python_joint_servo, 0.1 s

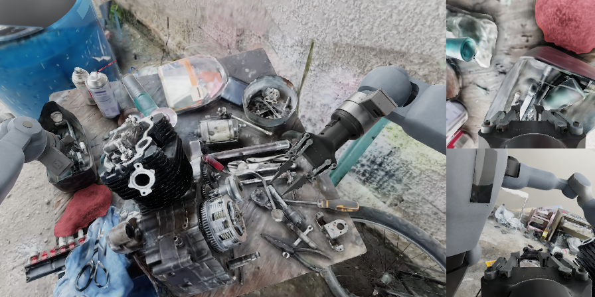R joints -142 -29 105 94 77 29 -82, 333 -79 332, -46 86 -24, 79 51 33, 30. L joints 137 41 -78 -64 15 -25 33, 665 426 58, 40 0 -92, -56 79 -25, 22. Camera 124 76 901, 48 -10 -87, -20 -98 0
right.servo_j([-2.480, -0.499, 1.826, 1.645, 1.339, 0.508, -1.439])
right.gripper.move(0.030)
left.servo_j([2.397, 0.720, -1.369, -1.126, 0.262, -0.443, 0.583])
left.gripper.move(0.022)

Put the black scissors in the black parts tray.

left.servo_j([2.292, 0.654, -1.365, -1.233, 0.274, -0.480, 0.658])
left.gripper.move(0.023)
